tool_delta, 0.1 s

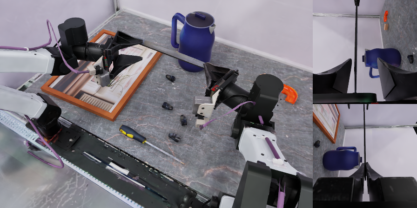R 138 458 488, -72 -1 69, 3 -100 2, 4. L -56 476 583, 99 4 -17, -5 100 -6, 57. Camera 716, 0 78 62, 100 0 0

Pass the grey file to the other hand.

R500500500500500500496 L489481508504500506501
